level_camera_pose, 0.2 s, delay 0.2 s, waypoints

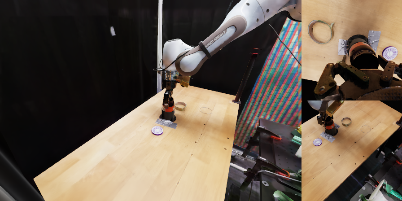R 100 381 621, -1 100 1, -33 0 -94, 88. Camera 477, 0 50 87, 100 1 0
R525595405499600501467500406088

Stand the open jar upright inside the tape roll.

R525595405500600500467500406084
